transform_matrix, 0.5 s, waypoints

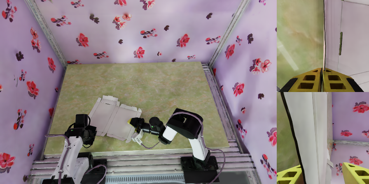R 229 77 57, 35 91 -24, 9 22 97, 43. L 167 292 51, 30 -10 -95, 91 -27 32, 1. Camera -150 43 986, 55 -2 -84, -3 -100 1
right matrix: -0.933 0.088 0.348 0.229 0.359 0.218 0.907 0.077 0.004 0.972 -0.235 0.057; gripper: 0.043
left matrix: 0.285 0.909 0.304 0.167 0.958 -0.268 -0.097 0.292 -0.006 0.319 -0.948 0.051; gripper: 0.001

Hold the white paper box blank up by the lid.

right matrix: -0.933 0.088 0.348 0.230 0.359 0.218 0.908 0.077 0.004 0.972 -0.235 0.058; gripper: 0.000
left matrix: 0.285 0.909 0.304 0.167 0.958 -0.268 -0.096 0.292 -0.006 0.319 -0.948 0.050; gripper: 0.000
